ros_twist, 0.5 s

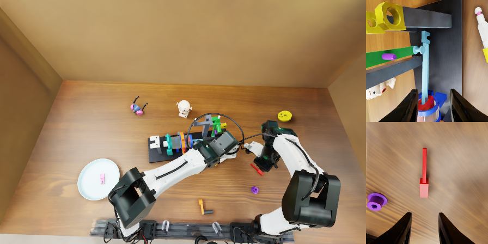R 253 -311 73, -17 -16 -97, 67 -74 0, 29. L 316 -72 139, 53 -14 -84, -85 -6 -52, 33. Camera 12 40 895, 49 1 -87, 3 -100 0

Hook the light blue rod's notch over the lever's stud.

right_twist: {linear: {x: 0.000, y: 0.001, z: 0.001}, angular: {x: -0.01, y: 0.00, z: 0.00}}
right_gripper: {position: 0.030}
left_twist: {linear: {x: 0.033, y: -0.025, z: -0.042}, angular: {x: 0.18, y: -0.26, z: -0.04}}
left_gripper: {position: 0.034}
